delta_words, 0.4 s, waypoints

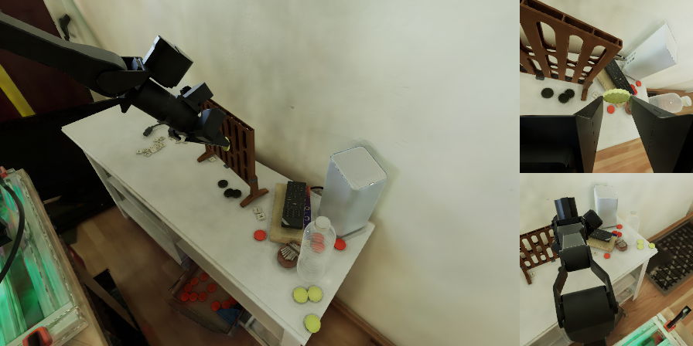R -91 340 461, 67 72 16, 62 -44 -65, 29. Camera 586, 0 69 73, 100 0 0

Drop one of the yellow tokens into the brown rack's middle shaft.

R left 22 up 30 away 115 tipaway 25 tipleft 5 close 4
